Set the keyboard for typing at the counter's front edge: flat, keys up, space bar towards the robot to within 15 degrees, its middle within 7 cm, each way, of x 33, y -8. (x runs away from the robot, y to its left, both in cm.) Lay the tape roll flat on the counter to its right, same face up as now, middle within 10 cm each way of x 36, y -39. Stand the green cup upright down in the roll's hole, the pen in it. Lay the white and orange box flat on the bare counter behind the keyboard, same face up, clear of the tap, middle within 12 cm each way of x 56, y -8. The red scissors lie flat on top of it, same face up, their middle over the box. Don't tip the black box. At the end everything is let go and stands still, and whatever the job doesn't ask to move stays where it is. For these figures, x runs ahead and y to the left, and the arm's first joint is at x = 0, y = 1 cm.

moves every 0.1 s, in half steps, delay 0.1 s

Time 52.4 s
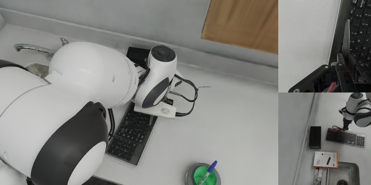C558 R506713362497600503403496522011e459575282

R425450534494510503490
R420448542494510503490
R433452533496508502490
R431452535496508502490
R429452535494510503490
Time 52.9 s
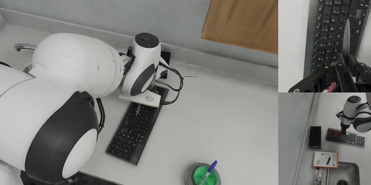C558 R495710370496600503403495524011e456575283

R422450540494510503490
R433454533494510503490
R431456535494510503490
R429458537494510503490
R422458544494510503490
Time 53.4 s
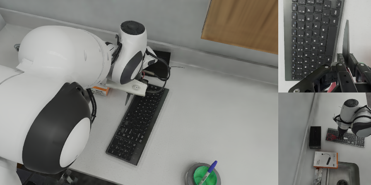C558 R484706379494600504404493526011e453575284

R433462535494510503490
R432470539494510503490
R430476543494510503490
R423480550494510503490
R434482541494508503490
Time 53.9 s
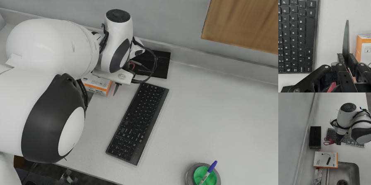C558 R472702388493600505405492529011e450576287

R432492543492508503490
R432498543492510503490
R427504550492510503490
R438502541494508501490
R443510536494508501490
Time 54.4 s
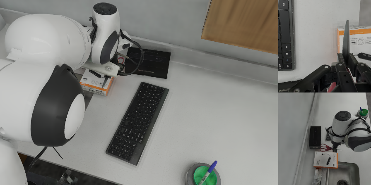C558 R460705397491599505405490531011e449580293

R453512529494508501490
R458514526494508499490
R462512526494508499490
R468506521496506498490
R474504519496506498490
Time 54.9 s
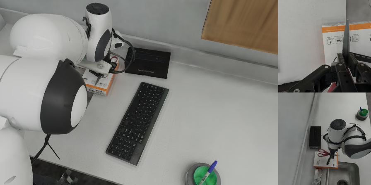C558 R453710402489599504406489532011e448584298

R479502514496506498490
R481500512496506496490
R481498510496506496490
R479498510498506496490
R479498508498504496490
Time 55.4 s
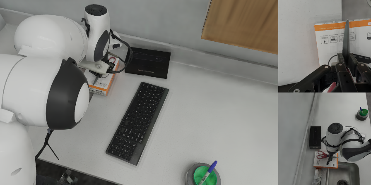C558 R451713404489599503406488533011e448587301

R483496508498504496490
R486492505498504496490
R490488505498506496490
R492484503498506496490
R492482503498506496490
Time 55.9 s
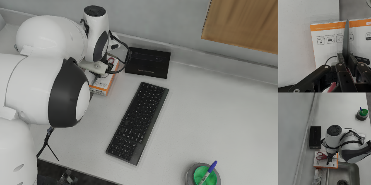C558 R450715405489599503406488534011e447588302

R492484501
R496488496
R501490490
R505492487
R505494489
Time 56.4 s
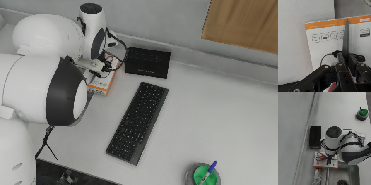C558 R449713406490599502407490535011e446588302

R503494492
R499496494
R498498496
R498500496
R498502496
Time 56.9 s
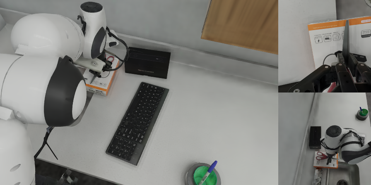C558 R449713406490600502407490536011e446587302

R500502496
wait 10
R501510506
R501518508
R501524510502500502490
R499524512
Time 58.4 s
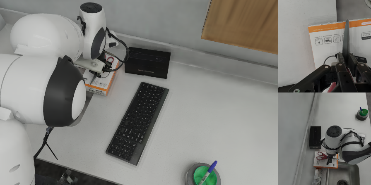C558 R449713405490600501407491536011e446587302

R499528512
R499530514
R499528514
R499530514
R499530514
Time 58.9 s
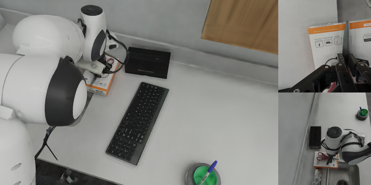C558 R449715404490600501407490536011e446588302

R500526516
R502522516
R502518516
R502516516504498500529
R500514516504498500529
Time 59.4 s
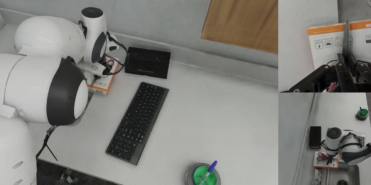C558 R449717404490599501407490536012e446589303

R499514514504498500528
R499514512502498500520
R499512508500498500512
R499506508
R499502508
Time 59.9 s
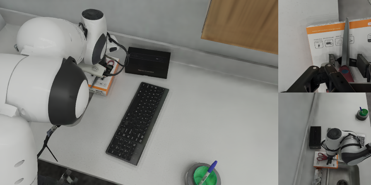C558 R449719405490599502407490536040e446590304

R499498508
R498498504
hold
hold
hold
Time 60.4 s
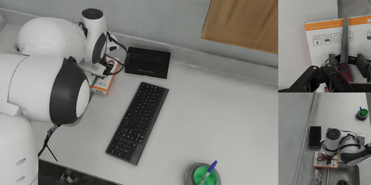C558 R449719407490599503407490535040e446590305

hold
hold
hold
hold
hold
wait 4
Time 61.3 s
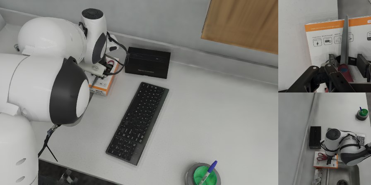C558 R449719406490599502407490535040e446590304

R504474500
R508448497
R514420484500514500500
R523400470498528500500
R527412453496544498500
R526436437496554500500
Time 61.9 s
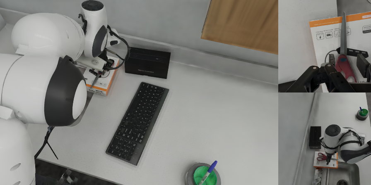C558 R452708406492600502410492542040e446586301

R523470427494560501508
R520496424494562501508
R519512426494564501511
R517520430498564500500
R518522436500564500508
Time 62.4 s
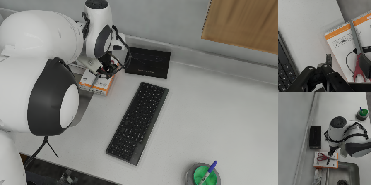C558 R459707395494600499432496573054e445580295

R518524438502564498500
R518522438502564498509
R518522438502564498505
R516522438504564498509
R518522440504564498505
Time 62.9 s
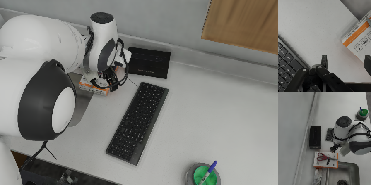C558 R465712386496600498459500591063e444579293

R518522440504564498510
R518522440504564498506
R518522440504564498509
R516522442504564498500
R516522442504562498507
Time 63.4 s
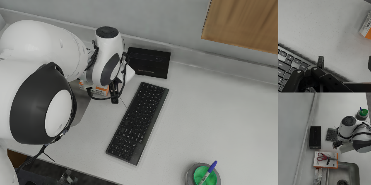C558 R471718377498600498494502600078e444578292

R513520448506556497500
R508514457506546497500
R504510463506540497500
R501506470506536499500
R499504474506532499500
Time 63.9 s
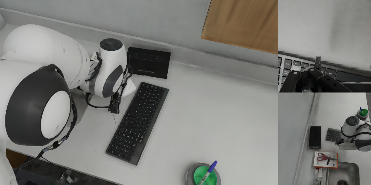C558 R475723370499600497519503598081e444578292

R500502476506530499500
R498500480506524499500
R496500480508522499500
R496502480508522499500
R498504478506524499500
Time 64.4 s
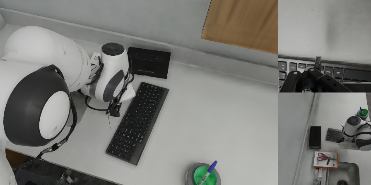C558 R476725367500600497530503595081e444578292

R496500482506520499500
R495498488506516499500
R491496493506512499500
R491496493506510499500
R491496493506508499500
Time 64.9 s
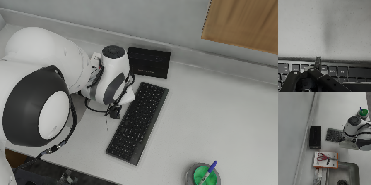C558 R477725366500600497535503594081e444577292

R491496493506508499500
R491494493506506501500
R493492495504504502500
R496492496
R498494498
